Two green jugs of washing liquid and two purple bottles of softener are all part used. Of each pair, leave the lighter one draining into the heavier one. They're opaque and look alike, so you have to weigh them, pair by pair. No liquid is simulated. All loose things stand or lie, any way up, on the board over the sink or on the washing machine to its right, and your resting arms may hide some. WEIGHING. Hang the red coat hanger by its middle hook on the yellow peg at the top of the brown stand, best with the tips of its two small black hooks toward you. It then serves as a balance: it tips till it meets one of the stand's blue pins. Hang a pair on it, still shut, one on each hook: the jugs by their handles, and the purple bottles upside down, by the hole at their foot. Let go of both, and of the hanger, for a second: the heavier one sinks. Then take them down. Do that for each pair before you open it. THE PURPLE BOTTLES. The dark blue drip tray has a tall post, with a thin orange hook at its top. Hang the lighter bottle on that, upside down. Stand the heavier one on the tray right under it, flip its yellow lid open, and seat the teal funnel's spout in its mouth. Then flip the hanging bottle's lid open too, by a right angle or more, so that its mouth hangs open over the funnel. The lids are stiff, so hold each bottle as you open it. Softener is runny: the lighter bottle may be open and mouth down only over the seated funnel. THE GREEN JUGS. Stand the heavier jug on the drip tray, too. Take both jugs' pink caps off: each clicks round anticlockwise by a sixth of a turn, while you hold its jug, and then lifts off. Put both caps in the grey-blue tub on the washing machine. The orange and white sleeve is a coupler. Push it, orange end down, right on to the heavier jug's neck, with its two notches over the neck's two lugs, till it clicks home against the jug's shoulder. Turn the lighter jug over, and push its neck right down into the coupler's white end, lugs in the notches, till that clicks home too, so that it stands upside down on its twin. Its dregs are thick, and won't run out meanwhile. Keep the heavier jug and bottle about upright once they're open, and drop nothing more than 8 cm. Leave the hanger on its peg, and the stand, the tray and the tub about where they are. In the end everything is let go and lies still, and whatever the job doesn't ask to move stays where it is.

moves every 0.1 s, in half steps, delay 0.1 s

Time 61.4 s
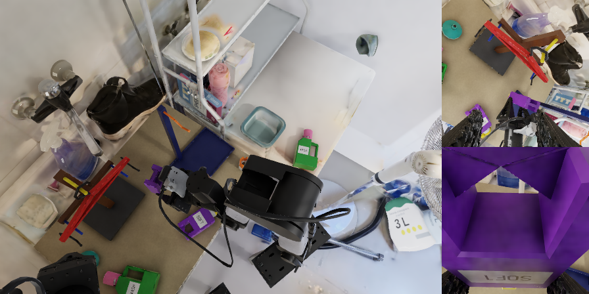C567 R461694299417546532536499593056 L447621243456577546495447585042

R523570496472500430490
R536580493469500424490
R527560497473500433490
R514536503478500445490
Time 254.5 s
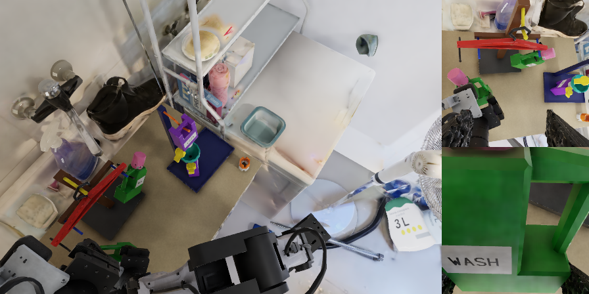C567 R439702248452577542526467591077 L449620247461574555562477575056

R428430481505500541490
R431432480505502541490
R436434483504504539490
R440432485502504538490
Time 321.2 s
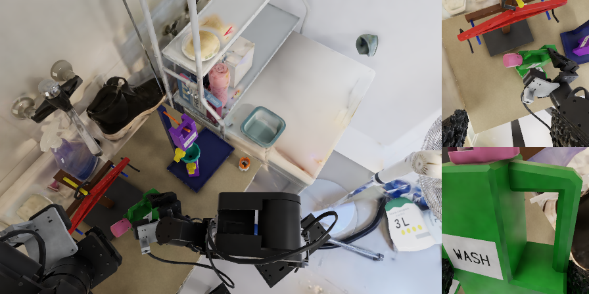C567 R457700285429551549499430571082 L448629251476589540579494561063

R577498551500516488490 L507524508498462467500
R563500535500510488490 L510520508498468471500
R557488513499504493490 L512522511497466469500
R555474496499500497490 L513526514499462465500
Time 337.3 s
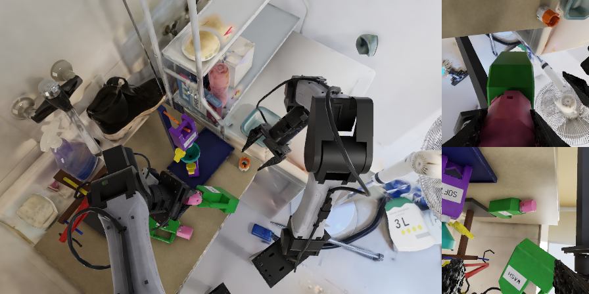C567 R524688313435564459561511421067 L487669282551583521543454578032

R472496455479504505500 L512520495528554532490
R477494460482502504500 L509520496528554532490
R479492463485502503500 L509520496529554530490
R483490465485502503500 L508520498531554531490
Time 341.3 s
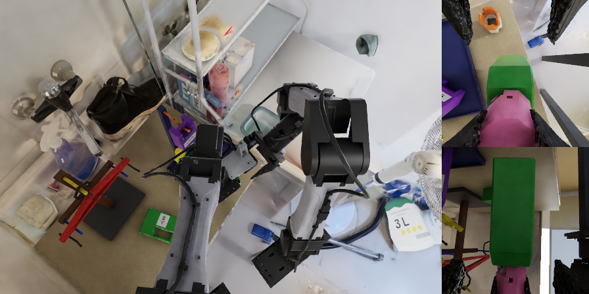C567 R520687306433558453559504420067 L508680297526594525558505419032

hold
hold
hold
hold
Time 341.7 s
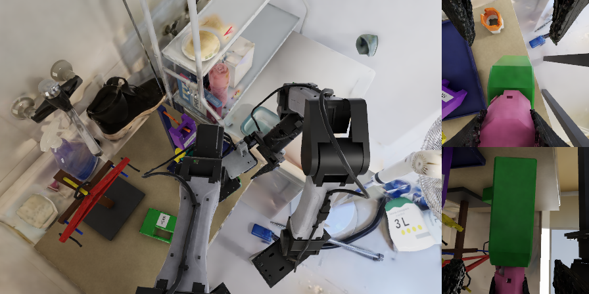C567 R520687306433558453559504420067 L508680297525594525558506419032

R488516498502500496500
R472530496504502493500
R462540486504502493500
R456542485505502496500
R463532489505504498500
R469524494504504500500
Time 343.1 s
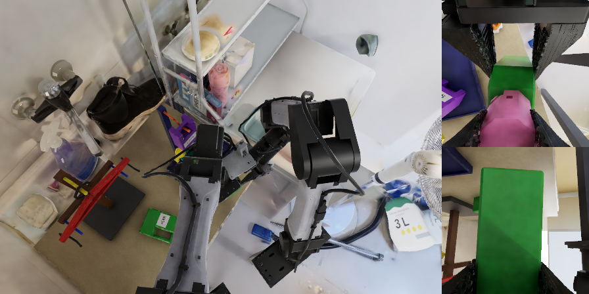C567 R513695300436559451561500421040 L508680297526594524558505419032

R495496504504502500460
R495496504504502502460
R496496503 L500498504499492497490
R497496501 L499498506497484496490
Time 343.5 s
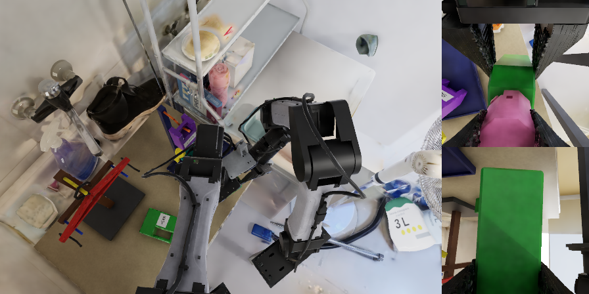C567 R512695301436561453561502421040 L508680297525594525558506419032

R497496501 L499498506497470494490
R497496501 L497498505496458491490
R498496499 L498498504496448491490
R498496499 L498498504496444491490
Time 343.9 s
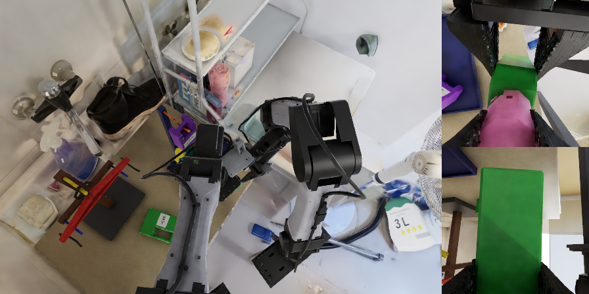C567 R512695301436561453560502420040 L508680298524594526570501429032

R499496497 L497500501498442492490
L497500501498442492490
L497502501499440493490
L498502499498440492490
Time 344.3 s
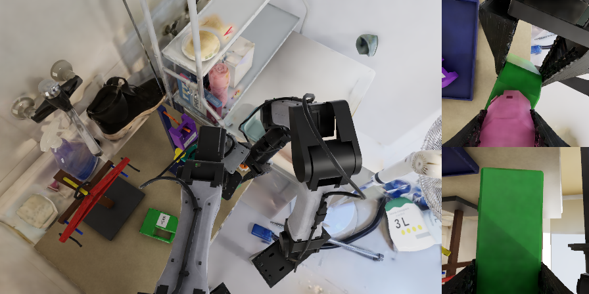C567 R512695301435560454560503420040 L507680298520594529586497449032

L498502499499440493490
L496502498498440492490
R501500498 L496502498499440493490
R503502499499498497490 L496502498499442493490
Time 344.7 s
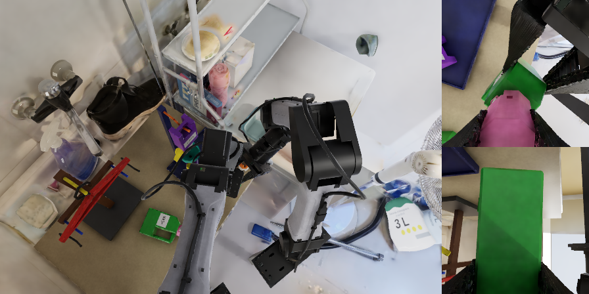C567 R512695301435560454560503420041 L507680298515594532596494474032

R504506500502498496490 L499498502501444494490
R507510504503496495490 L499494506503448495490
R509514505506496494490 L500490509506454494490
R511518506507496492490 L500486512507458495490
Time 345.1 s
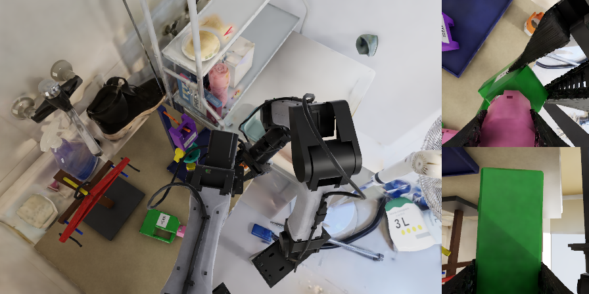C567 R512695301435560454560503420041 L507680298510594533599492494032

R511518506507494492490 L502482513509464496490
R512520507507494492490 L501480514511470497490
R512522507508494490490 L505478516513480498490
R512522507508494490490 L507476520513488498490
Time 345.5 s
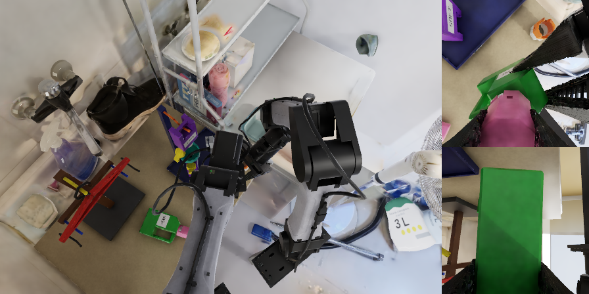C567 R512695301436561454560503420041 L507680298506594533599490510032

R514524508509494491490 L507474520516500500490
R513526509510494490490 L506470522518508501490
R515528510510494490490 L504468523518506501490
R516528509510494490490 L501466523518502501490
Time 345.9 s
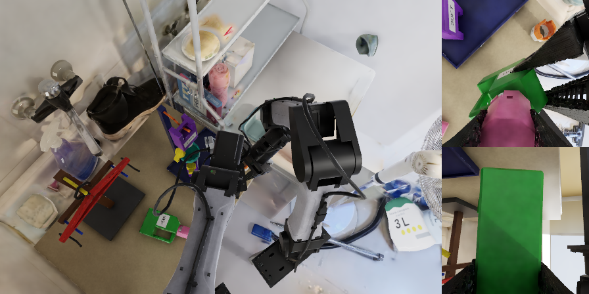C567 R512695302436561454560503420041 L507680298506594534599490510032

R514526508509494489490 L502468522516498500490
R514526508508494490490 L504468523517494498490
R514524508508494490490 L504470523514494499490
R513524505508494490490 L504470523514496499490
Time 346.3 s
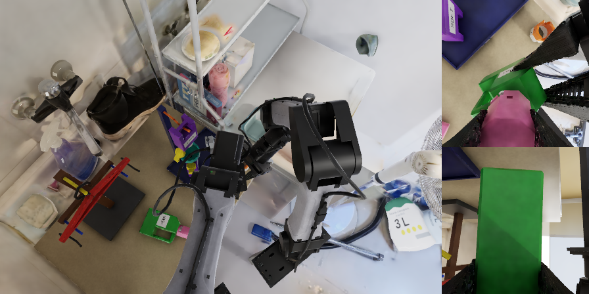C567 R513696302437563454561504421041 L507679298506594534599490510032

R511522504505494491490 L504470523514496499490
R510516503503496495490 L502470522516496500490
R505510498 L500472521515496502490
R502504496 L498476520513496501490
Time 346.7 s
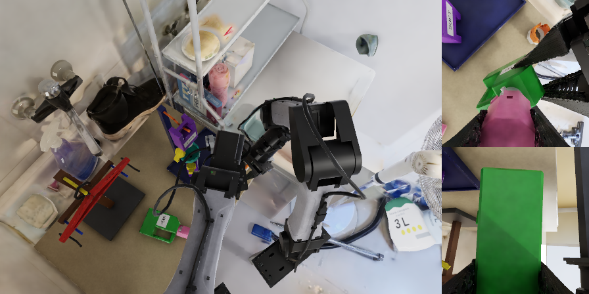C567 R514699303441567456563505423040 L508676300508592539599488510032

R498500495 L496492507
R496500495 L493508496
R496498498 L493514492495498504490
R496496498 L493514492495500504490
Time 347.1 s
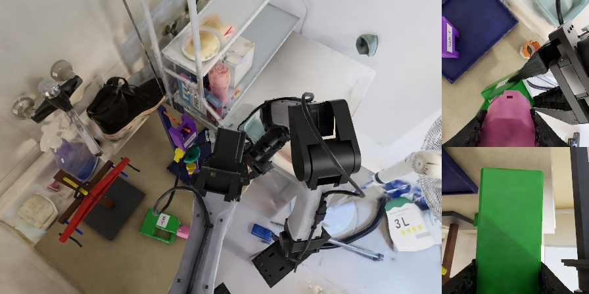C567 R515699303441567455564503423040 L509674302508590543599487510032

R496494498 L495512493494500503490
R496494500 L496512491494500503490
R496494500 L498512492495500502490
R496494498 L498512492495500502490
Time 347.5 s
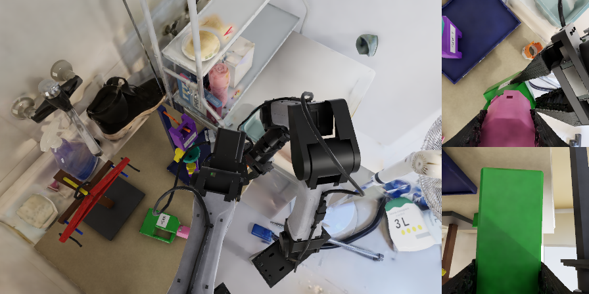C567 R515699303441567455564504423040 L508674302507590543599488511032

R496494498 L500512491
R498496499 L500512491
R499496497 L499512493
L498512492
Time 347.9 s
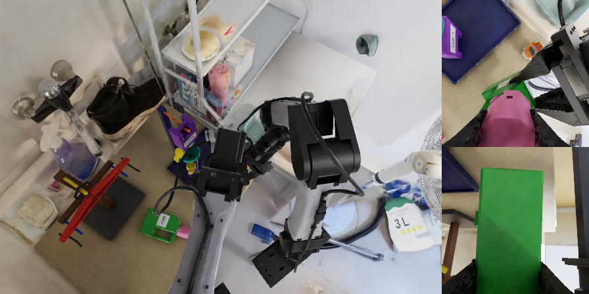C567 R514699303440566455563504423040 L508674302507590543599488511032

L498512492
L498510492
L498510495
L498510495
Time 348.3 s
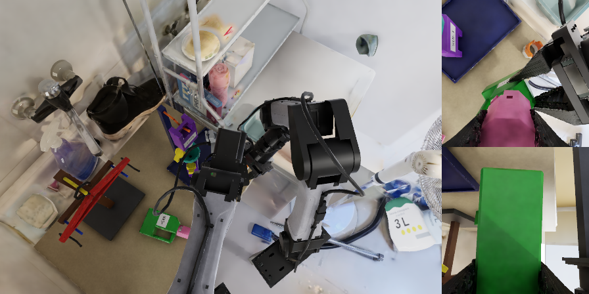C567 R514699303440566455563504423040 L508674301506590542599488511032

L499508497
L499504497
hold
hold
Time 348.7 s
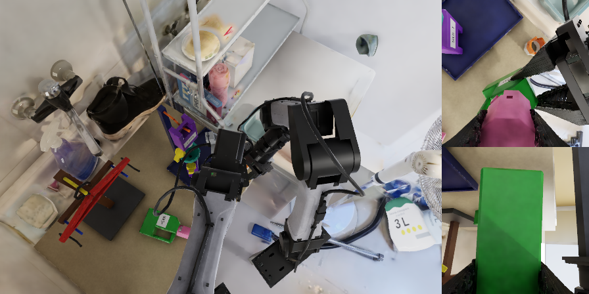C567 R514699302440566454563504423040 L508675301506591541599488511032

hold
R490496518500510504490 L478486486498494499490
R482492533500520509490 L455472470496486500490
R473488549498528515490 L437460456496480500490
R477492546500524512490 L449456465500484500490
R478488565503530515490 L446446470505482498490
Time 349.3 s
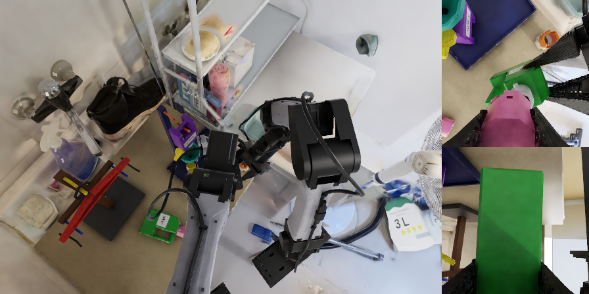C567 R512697304434561457557503418040 L501673296503593538598490518032

R477486583506534517490 L438446475507480499490
R479484589508536518490 L434446479508478498490
R482484602508540518490 L428442481510474499490
R488484612505544519490 L428440481510474499490
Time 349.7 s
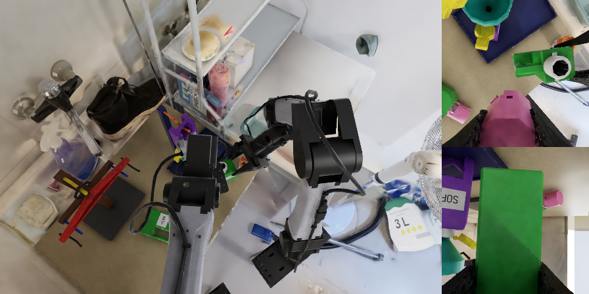C567 R509694311424556466544505410040 L492669293499593538595490529032

R492488601505536516490 L445446488510480499490
R488488608507534513490 L449444493512482500490
R482486611508530511490 L454440497514484499490
R481484617509530509490 L449438497516482500490
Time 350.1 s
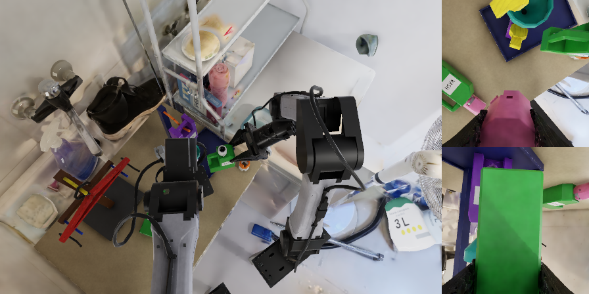C567 R509693322417552478528504404040 L483667290494593536592490539032

R465492618510524508490 L450436495516482500490
R452504613509518505490 L455436494516484500490
R447508601507512504490 L462440495515488502490
R457530570507508504490 L463442493515488502490
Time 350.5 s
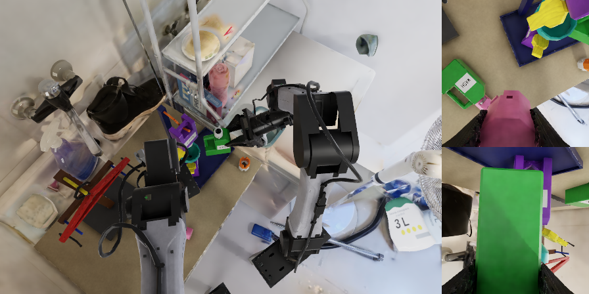C567 R504694334416552484519502402040 L475664288491593537587490548032

R475544546506508506490 L466444495515488502490
R489548533506506506490 L470444497515490502490
R490550526509504505490 L473446499517492502490
R490544526511504506490 L478448499517494502490
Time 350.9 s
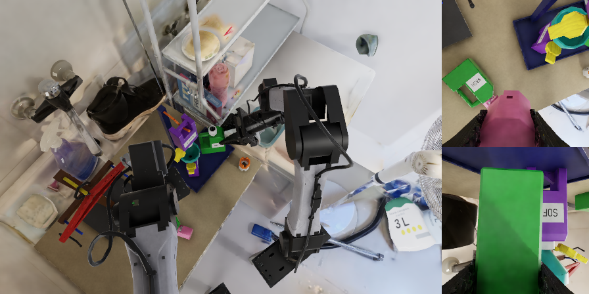C567 R503701335416552484517498402040 L471662286488592536584490553032

R492538527513504505490 L481450501515496502490
R491532529513502505490 L484452500515496502490
R491524529515502506490 L489454503514498503490
R491520529513502505490 L491452504514498503490
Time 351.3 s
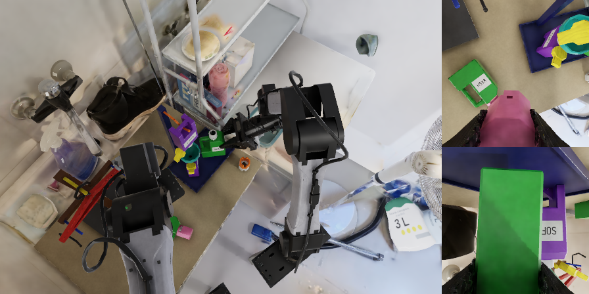C567 R503706335416552484517497401040 L469661285487592537582490556032

R491518529515502506490 L488452505515498502490
R490522526512502507490 L486450504515498502490
R491524525511502506490 L485452503517496502490
R492524523511502506490 L488452505516498504490
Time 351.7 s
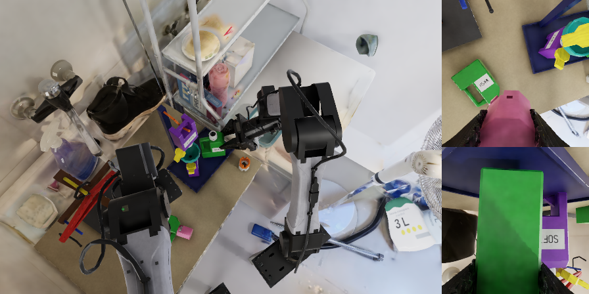C567 R503708335416552484517497401040 L467660284486592536581490558032

R491516525511502506490 L492452507516500504490
R491508525512502507490 L493456508514500503490
R491504525512502507490 L493456508514500503490
R491504525512502507490 L493456508514500503490
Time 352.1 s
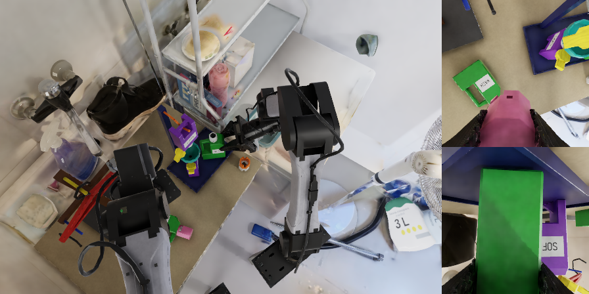C567 R503710335416552484517497401040 L467660284486592537581489558032

R491504525512502507490 L493456508514500503490
R491504525512502507490 L496462507512500502490
R492502523511502506490 L498476504509502500490
R494500519510500503490 L500492500
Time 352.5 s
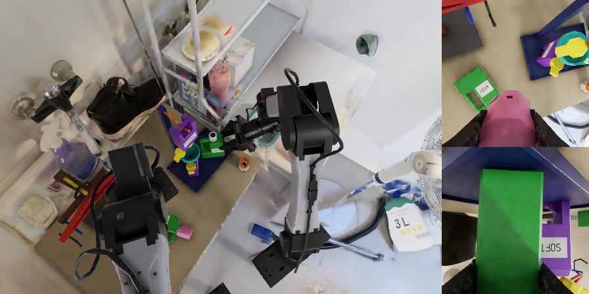C567 R502710336415550486516499401040 L466654285484589542580487558032

R494500515508500502490
R496500511506500501490 L504502502
R498498508 L504502502
R498498504
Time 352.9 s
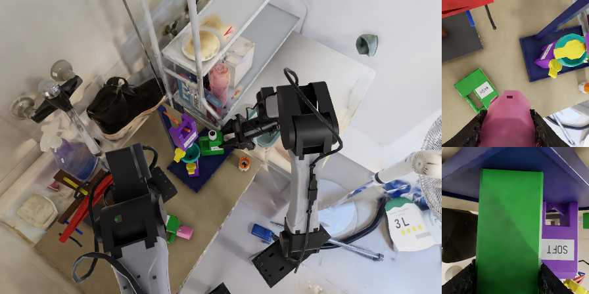C567 R502711338414550488515502401040 L466654285484589542581487558032

hold
hold
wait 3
R499498502500500500526 L501478519506508506490
R499498502500500500526 L503454540515516510490
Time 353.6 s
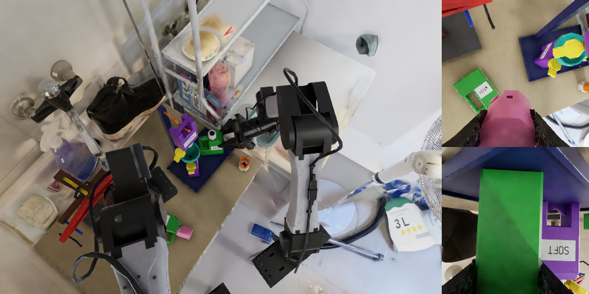C567 R502711338414550487516502401041 L466654285484589543581487557032

R499498502500500500524 L501438556520520513490
R504504493500496496500 L514438570522526514490
R508506486500494496500 L527446579520530513490
R507506479498492495500 L534454583521532512490
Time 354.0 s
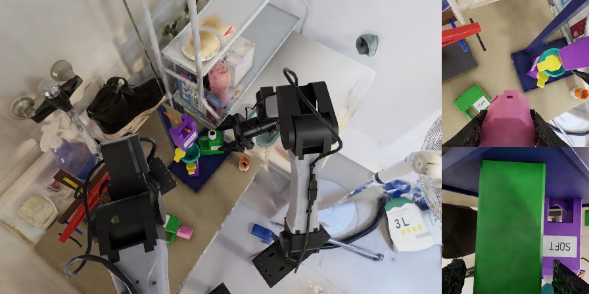C567 R501710338413548487516503401065 L467644291484584552588487547032

R529498481498492492500 L542458585520534509490
R549488486497494489500 L550460587520534509490
R566482493496496486500 L557462591520536509490
R582480497501498482500 L564466590521536507490
